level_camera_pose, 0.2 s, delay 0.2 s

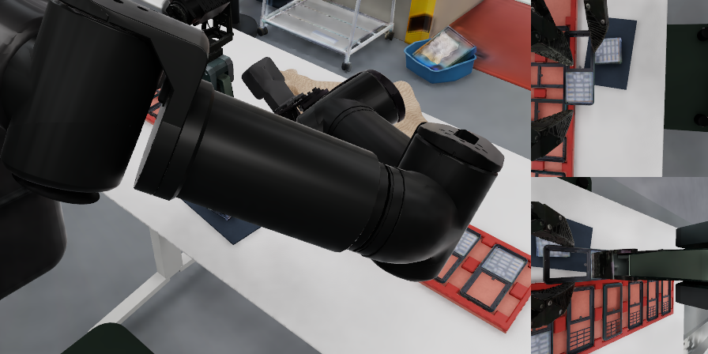R -48 701 807, -53 71 46, 65 0 76, 54. L -98 671 850, 0 100 0, -77 0 64, 66. Camera 763, 0 67 74, 100 0 0
R488675452447571546565500576054 L475668462500600500423500564066

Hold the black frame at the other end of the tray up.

R491675451454575547573503568040 L472668467502600502415501553067
